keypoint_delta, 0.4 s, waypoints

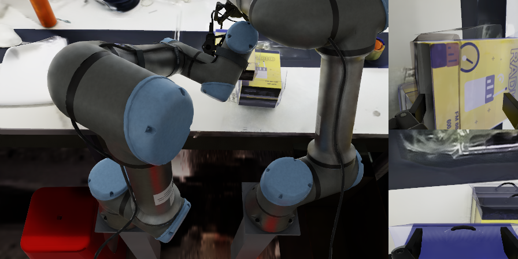R 145 830 922, -2 97 -25, 100 0 -8, 87. L 132 801 763, 5 83 55, 7 -55 83, 88. Camera 997, 0 85 53, 100 0 0

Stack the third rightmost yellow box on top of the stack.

R528500495495500500504499499 L528501499499502496500497504
